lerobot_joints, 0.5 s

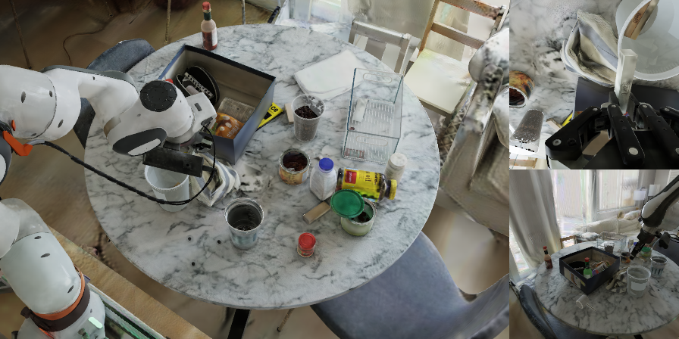R joints -16 -16 15 -157 33 159 -49, 462 -15 185, 34 12 -93, -31 95 1, 14. Camera -144 -608 1266, 48 32 -82, 56 -83 0
{"j1.pos": -15.9, "j2.pos": -16.0, "j3.pos": 14.9, "j4.pos": -157.2, "j5.pos": 33.2, "j6.pos": 159.4, "j7.pos": -49.1, "grip.pos": 16}

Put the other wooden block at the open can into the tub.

{"j1.pos": -8.4, "j2.pos": -27.2, "j3.pos": 17.2, "j4.pos": -168.5, "j5.pos": 40.8, "j6.pos": 164.7, "j7.pos": -43.9, "grip.pos": 0}
